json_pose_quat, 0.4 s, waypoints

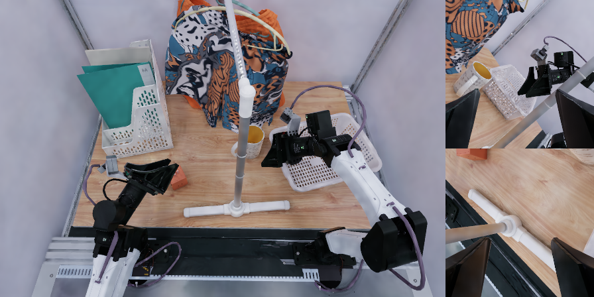R 249 -125 191, 28 73 -63, 49 -67 -56, 66. L 182 183 290, 81 -51 30, -54 -42 73, 83. Camera -168 22 956, 52 1 -86, 1 -100 -1
{"right": {"position": [0.249, -0.125, 0.191], "rotation": [0.363, -0.884, -0.179, -0.235], "gripper": 0.066}, "left": {"position": [0.182, 0.183, 0.290], "rotation": [0.529, 0.583, 0.090, 0.610], "gripper": 0.083}}

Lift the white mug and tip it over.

{"right": {"position": [0.298, -0.099, 0.179], "rotation": [0.252, -0.843, -0.432, -0.200], "gripper": 0.057}}
